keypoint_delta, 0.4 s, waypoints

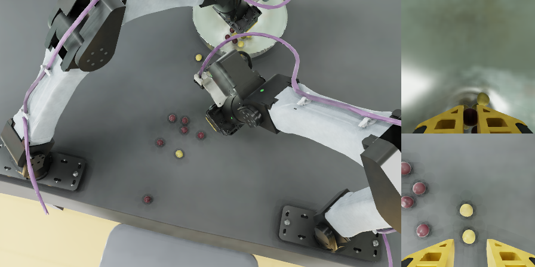R 48 807 344, -27 91 31, 75 0 66, 24. L 107 804 577, 37 88 28, 60 0 -80, 7. Camera 858, 0 94 35, 100 0 0

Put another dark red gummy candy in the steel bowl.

R495510502497501497504501502 L505510503493503501499503493
